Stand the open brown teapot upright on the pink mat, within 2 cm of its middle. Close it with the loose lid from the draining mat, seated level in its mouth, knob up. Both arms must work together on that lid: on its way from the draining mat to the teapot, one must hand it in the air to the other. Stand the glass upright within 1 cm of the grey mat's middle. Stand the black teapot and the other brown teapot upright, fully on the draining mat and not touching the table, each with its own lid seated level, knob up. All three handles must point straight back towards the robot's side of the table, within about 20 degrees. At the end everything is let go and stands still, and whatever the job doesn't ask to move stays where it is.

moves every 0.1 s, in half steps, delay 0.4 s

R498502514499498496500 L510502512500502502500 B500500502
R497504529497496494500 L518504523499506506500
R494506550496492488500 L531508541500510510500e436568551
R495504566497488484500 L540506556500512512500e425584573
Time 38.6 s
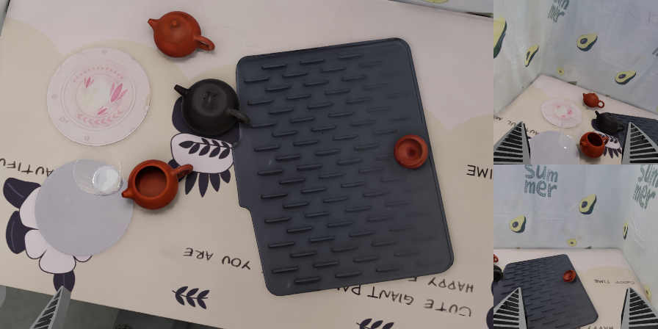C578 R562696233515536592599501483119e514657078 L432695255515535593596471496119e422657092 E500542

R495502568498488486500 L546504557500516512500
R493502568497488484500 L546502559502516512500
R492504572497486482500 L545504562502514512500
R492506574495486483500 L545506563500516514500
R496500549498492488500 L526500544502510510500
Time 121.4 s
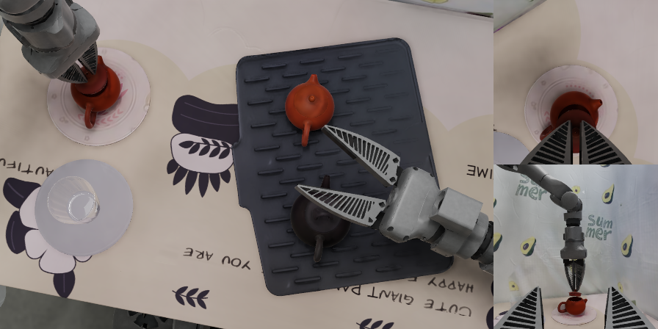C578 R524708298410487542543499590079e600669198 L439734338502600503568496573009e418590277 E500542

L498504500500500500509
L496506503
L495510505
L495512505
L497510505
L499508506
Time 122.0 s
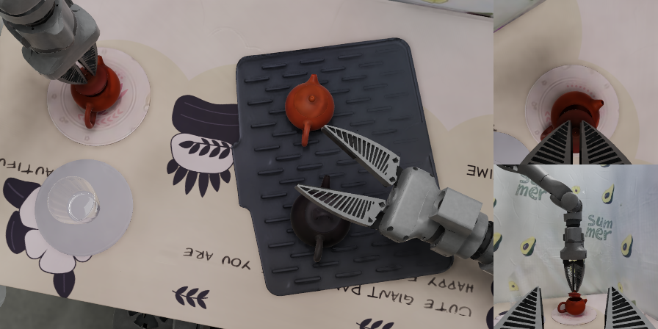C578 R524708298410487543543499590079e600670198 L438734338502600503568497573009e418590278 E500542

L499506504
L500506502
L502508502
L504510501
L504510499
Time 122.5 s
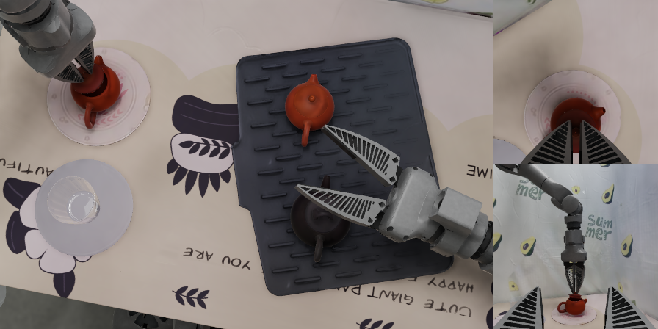C578 R524708298410487543543499590079e600670198 L437736339502600503568497573009e418592278 E500542

L504508499
L504506499
hold
hold
hold
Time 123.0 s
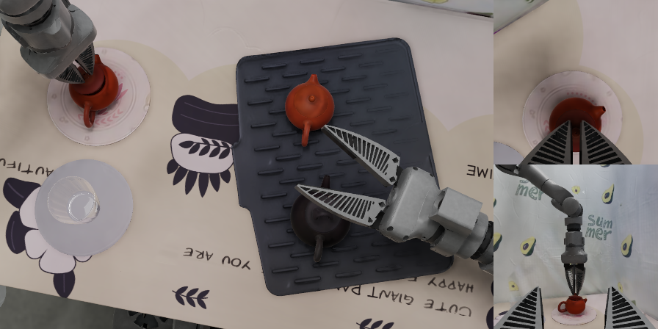C578 R524708298410487543543499590079e600670198 L436738340502600503568497573010e418594279 E500542

hold
L502500500500500500519
L500500500500500500519
L500500500500500500511
hold
hold
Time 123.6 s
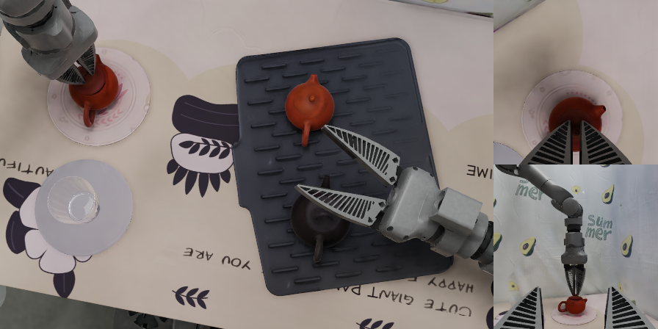C578 R524708298410487543543499590079e600670198 L437739340502600503568497573013e419594279 E500542

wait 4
L500490500
L500480500
L498454498500500500506
L498436498500500498506
L500420502500498498518
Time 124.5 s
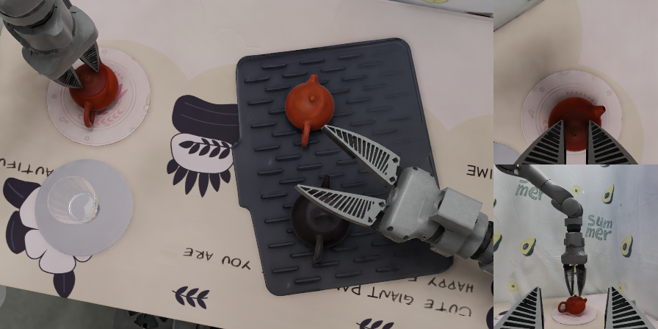C578 R524708298410487543543499590079e600670198 L437739340502600503568497573026e418593279 E500542

L502414500500498498516
L502430500500500500517
L502448502500500500510
L502474500500500498506
L504490497
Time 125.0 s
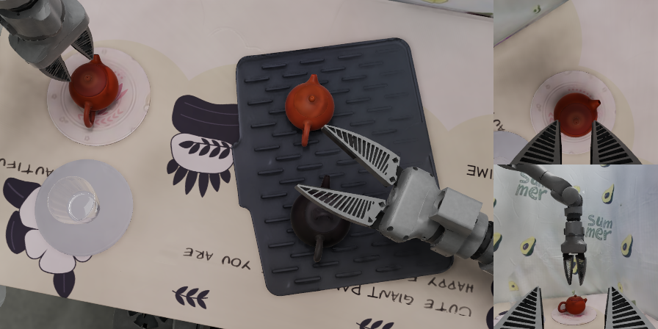C578 R524708298410487543543499590079e600670198 L436726339502600502568497573041e416587276 E500542

L501498496
hold
hold
hold
hold
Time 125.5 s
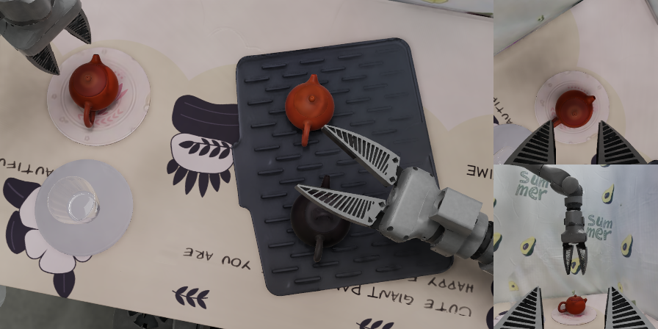C578 R524708298410487543543499590079e600670198 L436718340502600503568496573054e414581273 E500542

hold
hold
hold
hold
hold
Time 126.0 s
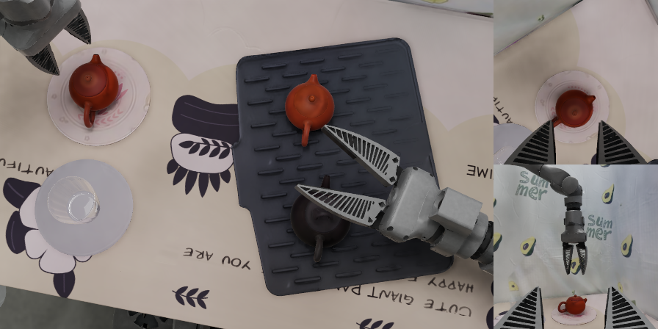C578 R524708298410487543543499590079e600670198 L436717340502600503568496573054e414581273 E500542

hold
hold
hold
hold
hold
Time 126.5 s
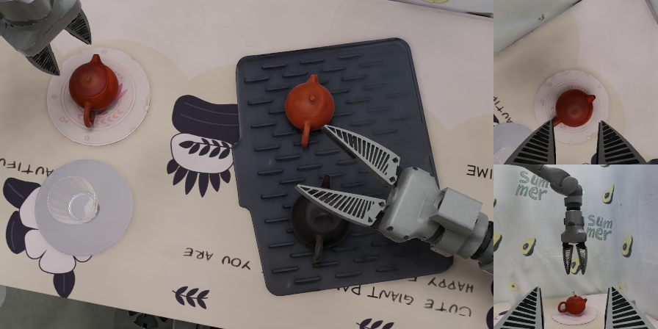C578 R524708298410487543543499590079e600670198 L437717339503600503568496573054e414581273 E500542

hold
hold
hold
hold
hold
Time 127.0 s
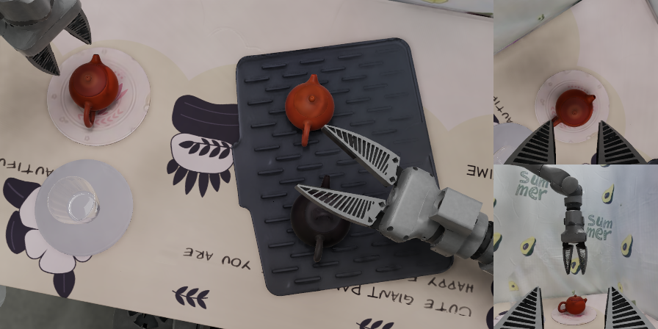C578 R524708298410487543543499590079e600670198 L437717339503600503568496573054e414581273 E500542

done
